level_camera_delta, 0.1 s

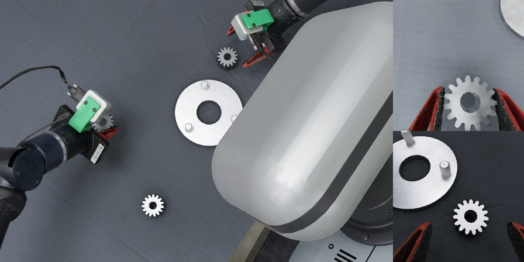R 87 897 350, -65 69 -31, -42 1 91, 63. L -176 886 196, 41 78 47, 77 -1 -64, 42. Camera 958, 0 98 20, 100 0 0

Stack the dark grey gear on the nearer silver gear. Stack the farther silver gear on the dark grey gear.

R494504499500499500501 L500500500500500500458
